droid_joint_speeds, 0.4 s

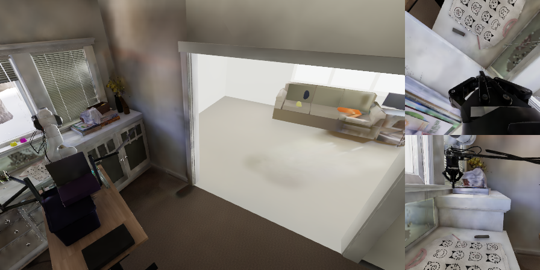R joints -9 15 8 -98 -4 114 38, 638 -32 279, 1 -2 -100, 61 79 -1, 0. Camera -2008 -5 1477, 63 -58 -52, -68 -73 0

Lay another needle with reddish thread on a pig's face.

[0.24, -0.04, 0.14, -0.43, -0.05, 0.37, 0.32, 1.00]
